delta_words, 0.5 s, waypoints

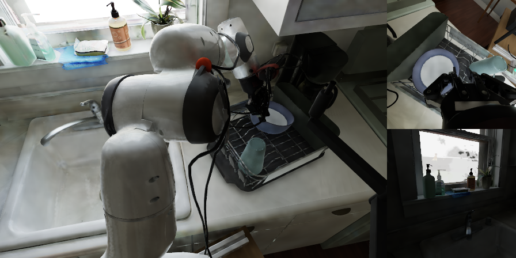R 250 663 585, 42 80 -43, -53 -17 -83, 36. Camera 835, 0 78 62, 100 0 0

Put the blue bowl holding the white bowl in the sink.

R right 10 down 26 near 8 tipaway 1 tipright 2 open 1
